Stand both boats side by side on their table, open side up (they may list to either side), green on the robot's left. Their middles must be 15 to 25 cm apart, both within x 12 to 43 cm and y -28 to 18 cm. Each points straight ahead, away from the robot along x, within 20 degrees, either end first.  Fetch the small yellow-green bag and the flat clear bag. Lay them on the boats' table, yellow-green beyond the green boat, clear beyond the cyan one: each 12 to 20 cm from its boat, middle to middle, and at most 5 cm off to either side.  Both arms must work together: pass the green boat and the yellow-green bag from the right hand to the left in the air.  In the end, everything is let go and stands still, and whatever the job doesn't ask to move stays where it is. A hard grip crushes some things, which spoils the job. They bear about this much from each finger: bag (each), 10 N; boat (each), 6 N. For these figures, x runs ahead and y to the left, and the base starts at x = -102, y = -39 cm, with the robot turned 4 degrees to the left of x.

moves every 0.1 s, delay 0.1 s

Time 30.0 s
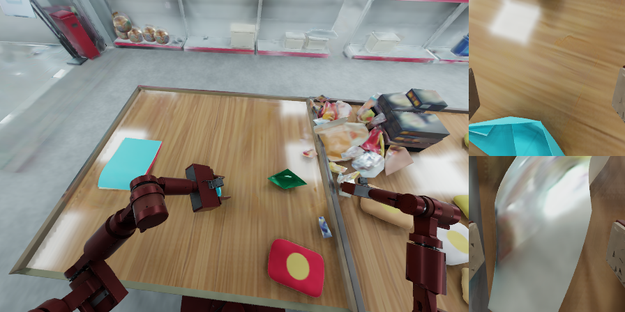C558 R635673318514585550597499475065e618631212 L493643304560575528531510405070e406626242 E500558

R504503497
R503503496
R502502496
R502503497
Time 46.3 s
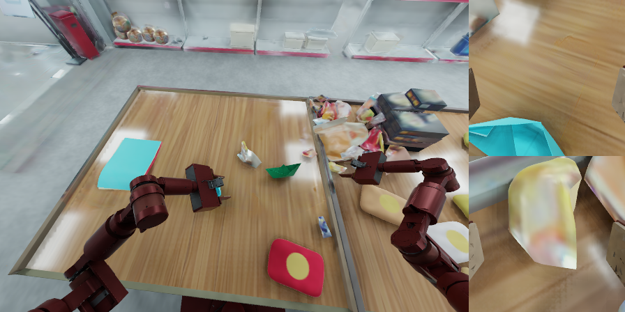C558 R636674340465585538553485583066e618618256 L493643304560575528531510405070e406626242 E500558

R499506501
R499505501
R499505501
R499504501
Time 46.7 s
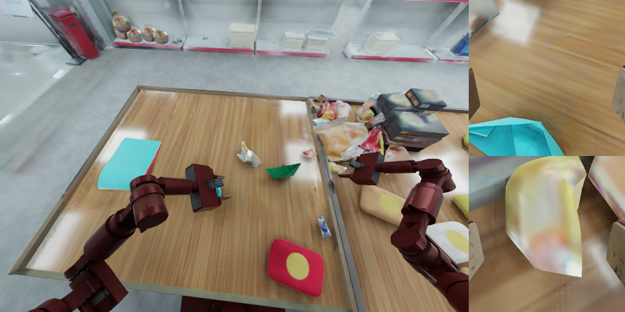C558 R635676341465586538553485583066e618618256 L493643304560575528531510405070e406626242 E500558

R499504501
R499503501e504501497
R500503501e505502496
R500503500
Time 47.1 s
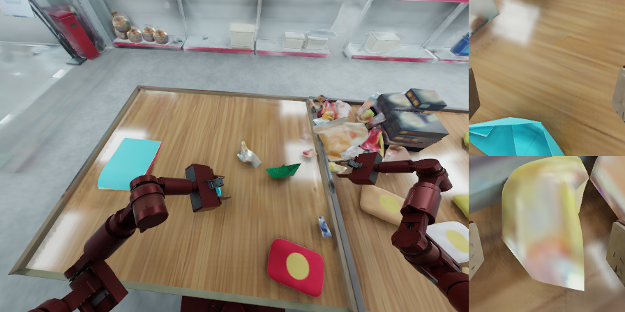C558 R634677341464585538553485584066e618618256 L493643304560575528531510405070e406626242 E500558

R499503500
R500503501
R500503501
R499502500
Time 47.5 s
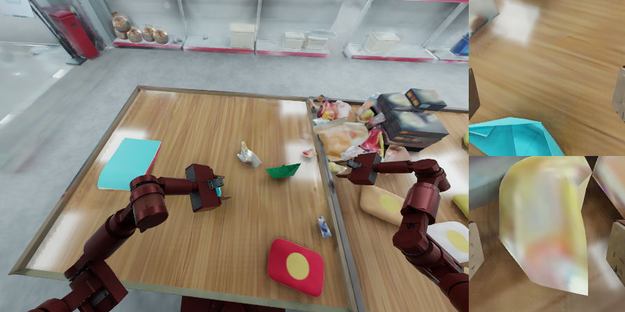C558 R634678342464586538553485583066e619618256 L493643304560575528531510405070e406626242 E500558

R499502500
R499503501
R499503501
R499503500
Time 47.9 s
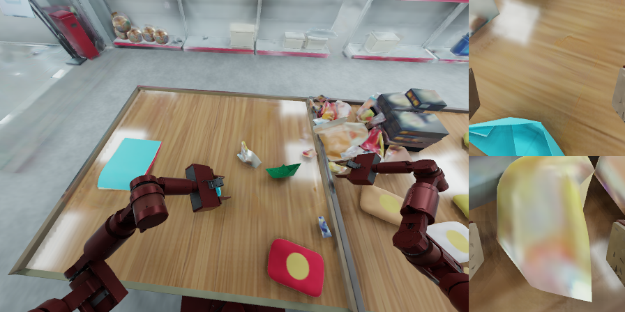C558 R634679342464585538553485583066e619618256 L493643304560575528531510405070e406626242 E500558

R499503500
R499502501
hold
Re503501497
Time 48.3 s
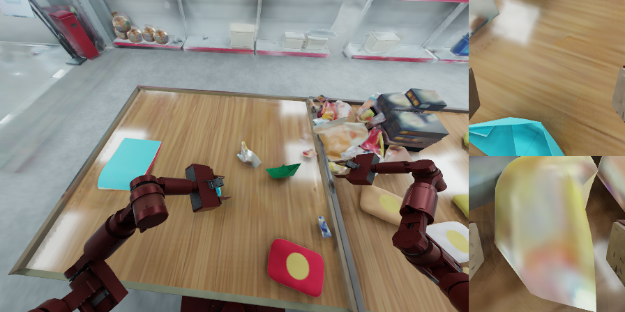C558 R634679342464585538553485583066e619617256 L493643304560575528531510405070e406626242 E500558

Re503502497
hold
hold
hold
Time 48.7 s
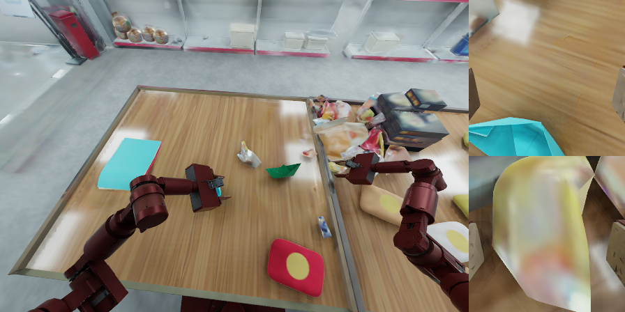C558 R634679342465585538553485583066e619617255 L493643304560575528531510405070e406626242 E500558

hold
R500501499500501500476
R501501499500501500476
R500501500500500500493
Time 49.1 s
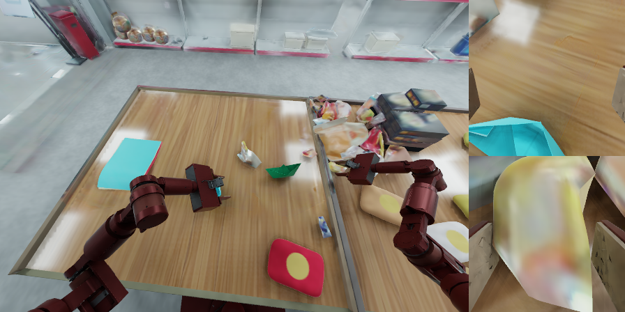C558 R634679342465585538553485583047e619618255 L493643304560575528531510405070e406626242 E500558

hold
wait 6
R500488499
R500475499
R495468498500497500500
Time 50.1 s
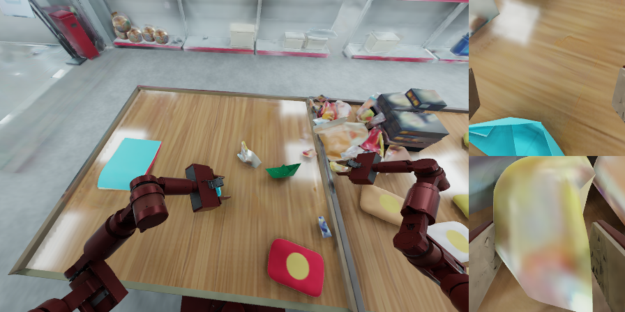C558 R634676342465586538554485583045e619618255 L493643304560575528531510405070e406626242 E500558

R489464497500495501500
R484467496500494502500
R481471494501493502500
R484481495501494501500
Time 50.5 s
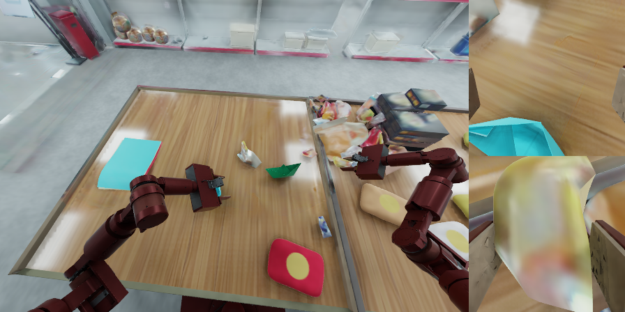C558 R629661340461585536547486587044e618617257 L493643304560575528531510405070e406626242 E500558

R487490496500495501500
R493496498
Re504501498
Re504501497
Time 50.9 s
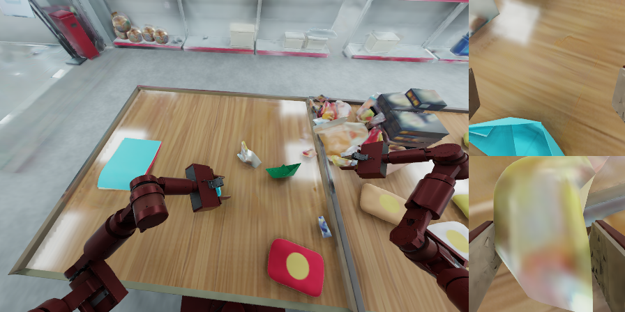C558 R624657339457584533543486589044e617617258 L493643304560575528531510405070e406626242 E500558

hold
hold
hold
R499500501e500501499
R494498504501499499500e500501499
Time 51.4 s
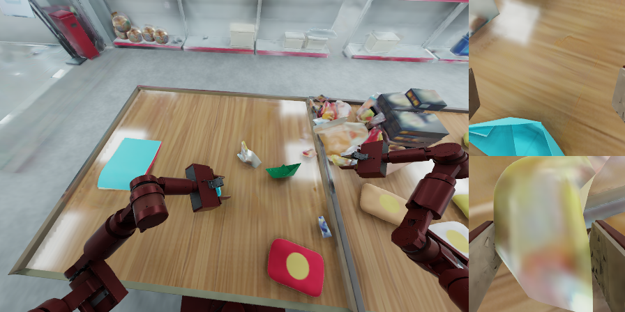C558 R624656339457584534542486590044e618617257 L493643304560575528531510405070e406626242 E500558

R487495509503497498500e499502499
R480493513504496497500e498502499
R473492515505495496500e498503498
R465492515506493497500e498504498
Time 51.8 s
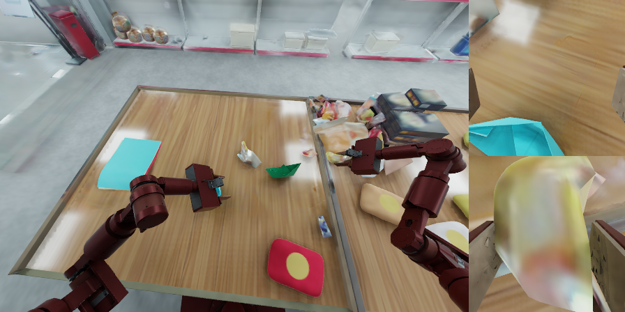C558 R617654344459584535537480591044e618617257 L493643304560575528531510405070e406626242 E500558

R456492514506492498500e498504498
R449492511506491498500e499504497
R441495506506490498500e500504497
R435498499505489500500e500504496
